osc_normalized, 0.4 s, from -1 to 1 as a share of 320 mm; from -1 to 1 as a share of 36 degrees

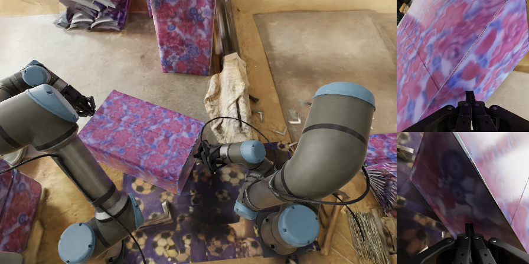R 322 -44 136, 31 63 -71, 77 27 58, 0. L 547 404 153, -36 -60 -71, -29 80 -53, 0. Camera -84 -31 1069, 49 -3 -87, -7 -100 -1

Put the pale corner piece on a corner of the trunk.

[-0.005, -0.012, 0.001, 0.000, 0.000, 0.000, 1.00, 0.006, 0.010, 0.001, 0.000, 0.000, 0.000, 0.99]
